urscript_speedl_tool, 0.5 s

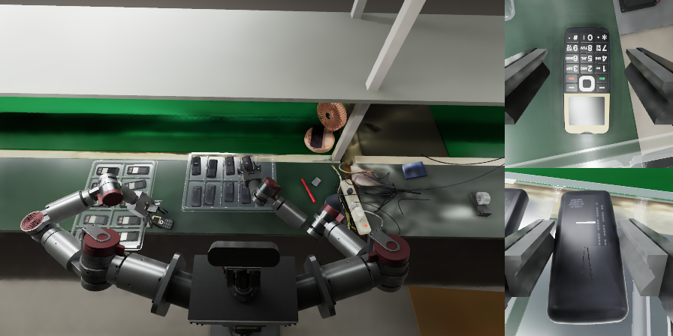R -3 1286 761, -14 57 81, 98 -1 17, 47. L -386 1259 453, 34 94 -7, -21 0 -98, 57. Camera 1319, 1 87 50, 100 -2 0

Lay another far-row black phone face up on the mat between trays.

speedl(in_tool([0.037, -0.001, -0.025, 0.00, 0.00, 0.00]), a=5) # right
rq_move(128) # right
speedl(in_tool([0.000, 0.000, 0.000, 0.00, 0.00, 0.00]), a=5) # left
rq_move(80) # left
